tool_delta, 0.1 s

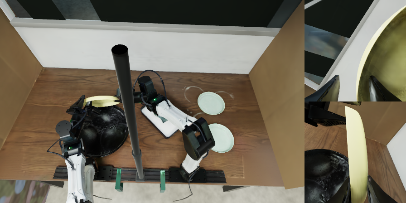R -160 705 474, -96 27 11, -2 -41 91, 20. L -292 670 446, 19 -14 97, 54 84 1, 37. Camera 987, 2 84 55, 100 -3 0

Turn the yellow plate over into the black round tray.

R498498498500500501480 L500500474501500500501
